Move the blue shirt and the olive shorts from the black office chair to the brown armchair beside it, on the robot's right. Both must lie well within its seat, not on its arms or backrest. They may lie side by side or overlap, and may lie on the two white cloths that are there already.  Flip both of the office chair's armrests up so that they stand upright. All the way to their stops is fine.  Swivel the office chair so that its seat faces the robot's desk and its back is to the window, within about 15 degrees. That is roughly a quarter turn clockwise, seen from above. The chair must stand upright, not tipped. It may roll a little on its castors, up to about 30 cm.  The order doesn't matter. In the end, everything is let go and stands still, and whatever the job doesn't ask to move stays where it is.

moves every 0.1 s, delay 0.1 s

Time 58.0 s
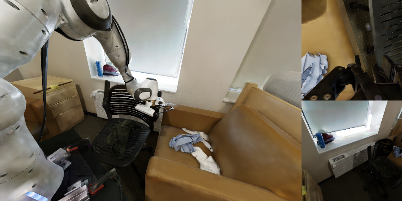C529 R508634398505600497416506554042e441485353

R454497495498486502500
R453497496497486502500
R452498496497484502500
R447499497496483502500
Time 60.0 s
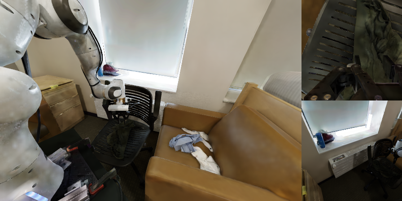C529 R451646405507598480400506493042e415487359

R463510502494486503500
R466510502495488503500
R471508501495489503500
R473507500495490503500
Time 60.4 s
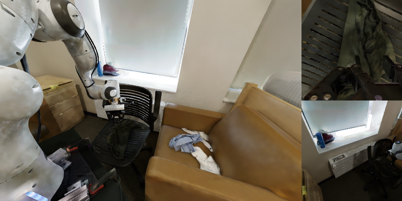C529 R440649407509597477402504480042e410490360

R476505500496490502500
R478504499496491502500
R480503498496492502500
R482503497496493502500
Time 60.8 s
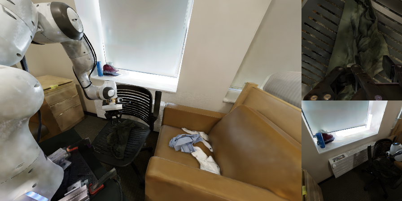C529 R436651409510596475403503474042e407492361

R483503497497494503500
R484502497497494503500
R484502496497494503500
R486501496497494502500
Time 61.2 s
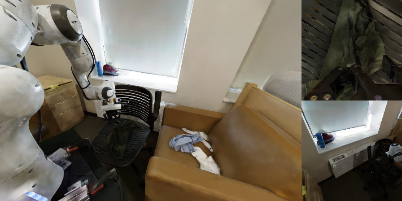C529 R433652409510596474404503471042e406493361

R488500495497495502500
R490499495497496502500
R492499495497496502500
R493499495498497502500
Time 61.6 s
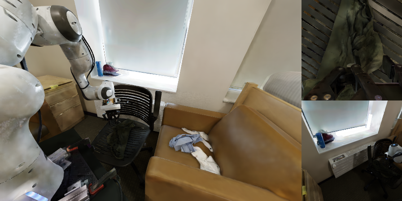C529 R431652410511596474405502469042e405494361

R493499494498497502500
R493499495498497502500
R494499496
R496498497
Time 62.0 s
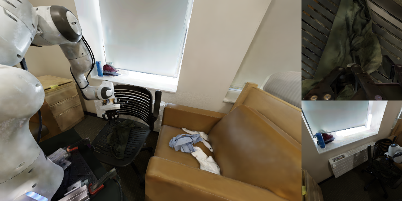C529 R430652409511596473406501467042e405494361

R498498499
R499498499
R500498499
R500498499
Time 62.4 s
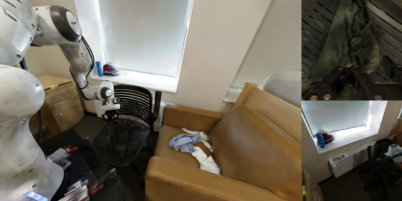C529 R430652408510595472406500466042e405494361

R500498499
R500498499
R500498499
R500498499
R500498499
R500498499
R500513499503501501493
R500529499506501502493
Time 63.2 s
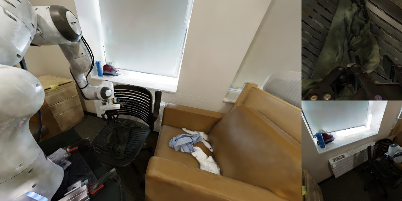C529 R429652408510596472406500467041e405494362

R500540500508501502494
R502552501510502503500
R502558501511502503500
R502557503511502502500
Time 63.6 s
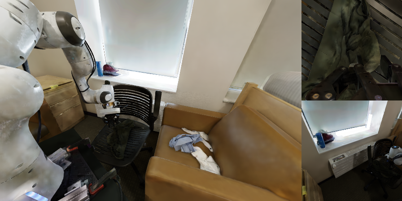C529 R429662407506598479405499469035e408499364

R502557504511502502500
R501556506511502502500
R500554508511502503500
R500543509509501502500
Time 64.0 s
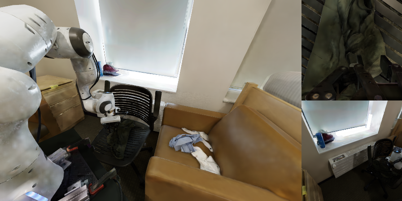C529 R429673405504599486405500470035e412507366

R501538509508501502500
R500534510507501502500
R499531510507501502500
R499530509507501501500
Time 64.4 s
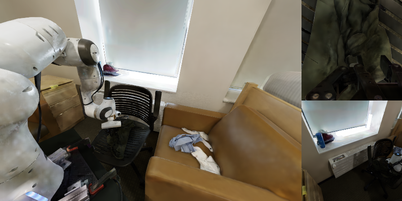C529 R430682405502600492404499471035e417515368

R499528508506501501500
R499525507506501501500
R499523507505501501500
R500522507505501501500
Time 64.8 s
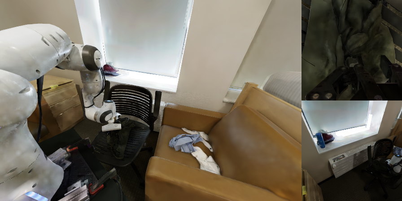C529 R430686406501600495404499472035e419519368

R500522507505501500500
R499520507505500500500
R499518506504500500500
R499515506504500500500
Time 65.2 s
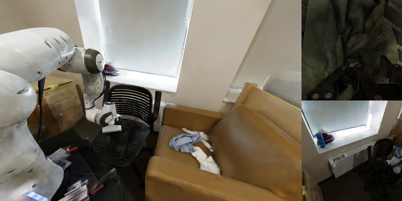C529 R430689406500600497404499472035e421522368

R499513506504500500500
R499512506503500500500
R499511506503500500500
R499510505
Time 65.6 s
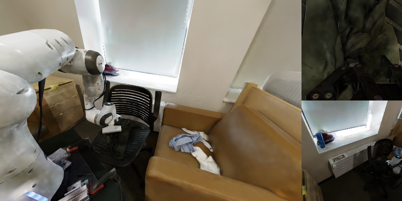C529 R430691407500600498404500472035e421523368

R500508503
R499506502
R499505501
R498504500
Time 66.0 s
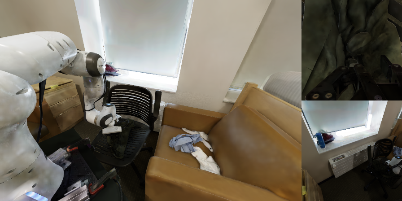C529 R430692407500600500404500472035e421525368

R498504500
R498503500
R498503500
R498503500
R498503500
R498503500
R498503500
R498503500
R498503500
R498503500500500500466
R498503500500500500466
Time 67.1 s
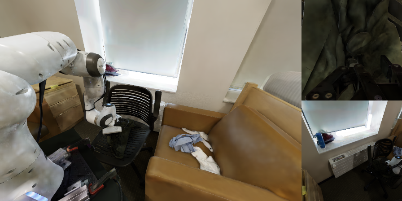C529 R430692407500600500404500472034e421525368

R498503499500500500468
R497504495499500501478
R496505493498500501488
R496505493498500501491
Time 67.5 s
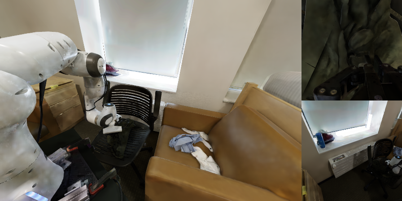C529 R431691409501600502404501473010e422525368

R496504493498500501491
R496504493498499501491
R496504493
R496504493
R496504493
R496504493
R496504493
R496504493
R496504493
R496504493
R496504493
R496504493
R496504493
R496504493
R496504493
R496504493
R496504493
R496504493
R496504493
R496504493
R498496497499500500491
R500487500500500500491
R500475500
R500464500
R500445499
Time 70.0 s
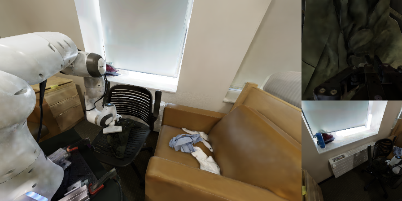C529 R430691409500600502404501473009e422524368

R500428498
R500436496
R500450493
R499466489
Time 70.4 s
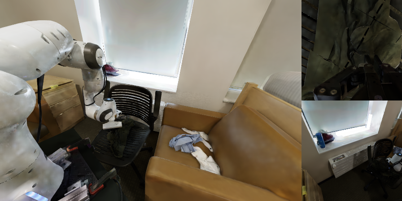C529 R431680412501600504404502473009e422515367

R499477487
R499482488
R499483490
R500484492
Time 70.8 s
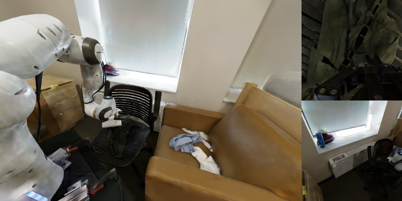C529 R431676411501600503404501473009e422511367

R500486495
R500490498
R501495499
hold
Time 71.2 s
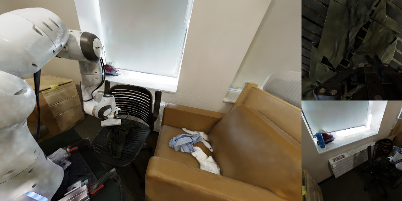C529 R430672409500600502404500473009e422507366

R502503501
R502504501
R501504502
R501504502
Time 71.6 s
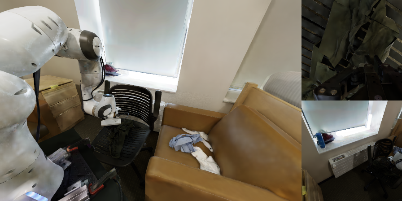C529 R430672408500600501404500473009e422506366

R501504502
R500504502
R500504502
R500504503
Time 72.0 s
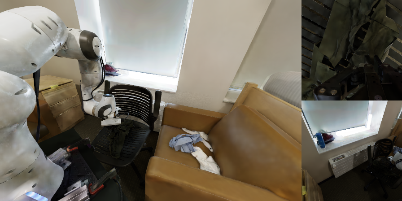C529 R430672408500600501404500473009e422506366

R500503503
R500503503
R500502503
R500501502
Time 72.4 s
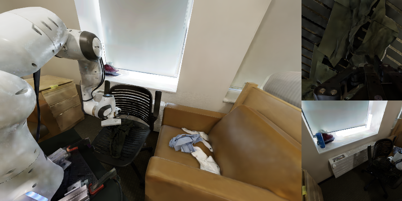C529 R430673409500600501404501473009e421507366

hold
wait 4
R501491498500502500491
R502483497500503500491
R506466496500508500491
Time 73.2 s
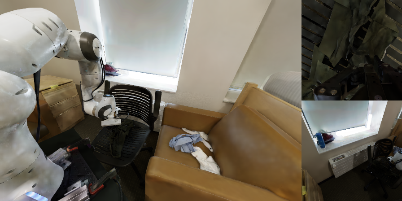C529 R431673409500600501404501473009e421506366

R508449494499512500491
R511430491499517501491
R512417487498520501491
R516411482497523502491
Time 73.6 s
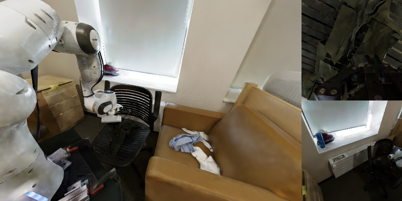C529 R434663411501600503401502484009e421499364

R511431480497517502491
R513433477497518502491
R523441473497521502491
R535443471497525502491
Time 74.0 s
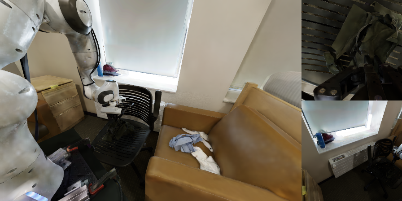C529 R440644411501600503400501503009e420482356

R541452472497524502491
R542461473498522502491
R540470474498520502491
R525480479499514502491
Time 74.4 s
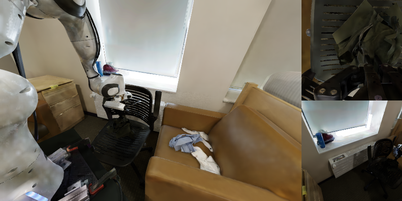C529 R454632406502600501403502526009e422473350

R526486480499514502491
R529488480499514503491
R536488479499516503491
R529489482499513503491
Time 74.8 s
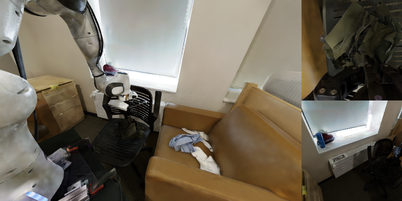C529 R464629402503600501408502539009e424471348

R532488484500513503491
R533488486500514503491
R539488486500516503491
R531490488500513503491
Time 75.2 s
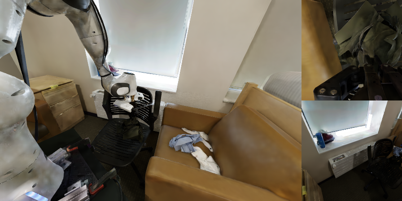C529 R477627398503600500415502552009e429471347

R533491488500514503491
R534492487500515503491
R539493486500516503491
R532494488500513503491
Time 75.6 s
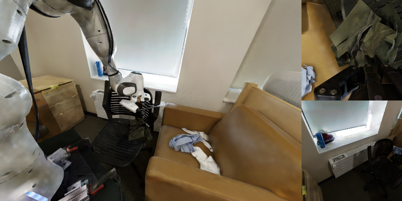C529 R486625395502600500421501561009e432471346

R535496487500513502491
R537498487500514502491e514506500
R542500486500516502491
R534501489499513502491
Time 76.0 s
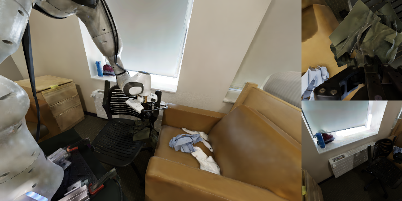C529 R497623392502600501430500571009e436471345

R536502488499513502491
R539503488500514502491
R544503486500516501491
R536503488500513502491
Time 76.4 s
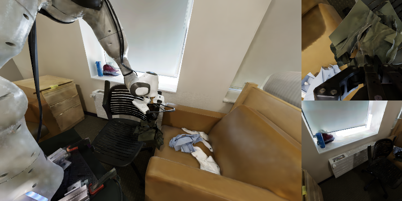C529 R508623389503600502439500579009e439473345

R538503487500513502491
R539503487500514502491
R544504486501516501491
R536504488500513501491
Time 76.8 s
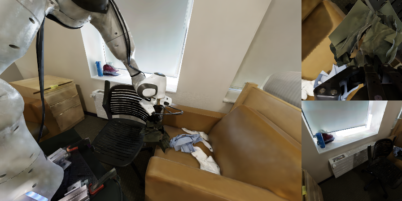C529 R519622386503600502450500587009e444476346

R538505487500513501491
R540506487501514501491
R545506485501516501491
R537506486501513502491
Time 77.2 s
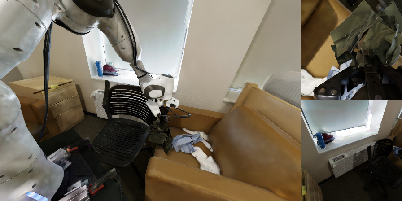C529 R531622384505600503461499592009e448480346

R540506485501514501491
R542507486501515501491
R547507485501516501491
R538507486501513501491
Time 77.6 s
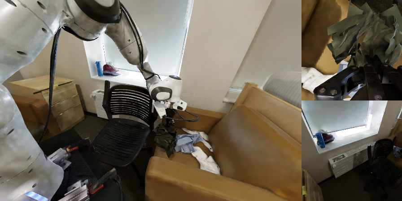C529 R542623381506600504473498596009e453484346

R540508485501513501491
R542509484501514501491
R547508483501516500491
R539508486501513501491
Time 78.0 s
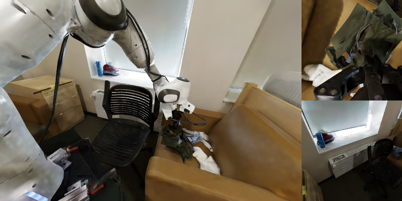C529 R553623378508600505485496599009e458489346

R540509485501514501491
R542510485502515501491
R548511483502516500491
R540510484501513501491
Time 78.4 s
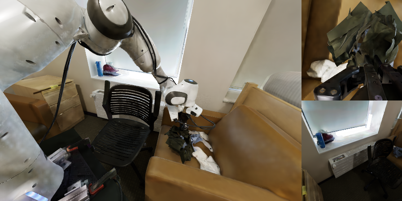C529 R564624375510599505498495600009e464494345

R541516483501512500491
R541521484502512500491
R545526483502513499491
R536523484502511500491
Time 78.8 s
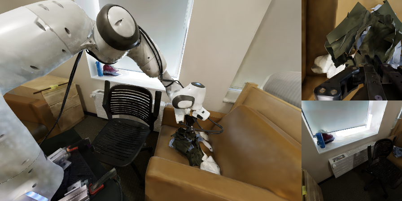C529 R575627373513599506508493599009e469502343

R534530485502509499491
R532535486502508499491
R533541487503508498491
R527536487503507498491
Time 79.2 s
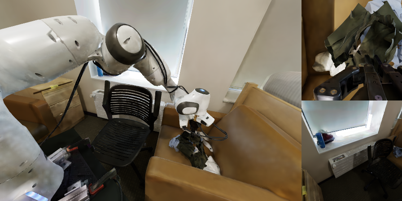C529 R583634370516599507515491598009e474511342

R525542486503506497491
R524547485503505496491
R524550485503504496491
R522543485502504496491
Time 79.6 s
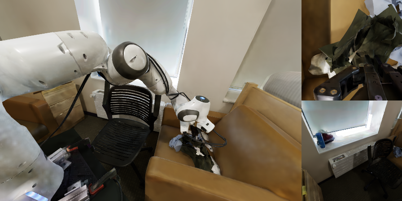C529 R588644370518598508517489598009e477522339

R521539485502504496491
R519533488503504496491
R517529489503504497491
R516526489503504498491
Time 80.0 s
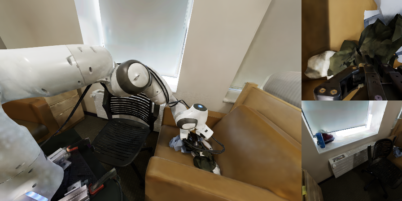C529 R591654369521597508517488598009e479532337

R514524488503504498491
R512522487503504499491
R510523486503505499491
R508523485502505500491
